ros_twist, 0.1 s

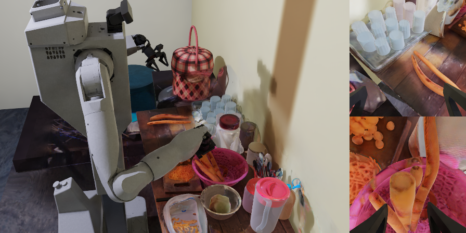R 469 -155 135, 15 44 -88, 89 32 32, 47. L 345 488 287, 57 -58 -58, -71 -71 1, 89. Camera 130 -1532 1316, 12 82 -56, 99 -14 0

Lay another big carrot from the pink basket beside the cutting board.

right_twist: {linear: {x: 0.009, y: 0.035, z: -0.057}, angular: {x: -0.01, y: 0.03, z: 0.01}}
right_gripper: {position: 0.047}
left_twist: {linear: {x: 0.000, y: 0.000, z: 0.000}, angular: {x: 0.00, y: 0.00, z: 0.00}}
left_gripper: {position: 0.089}
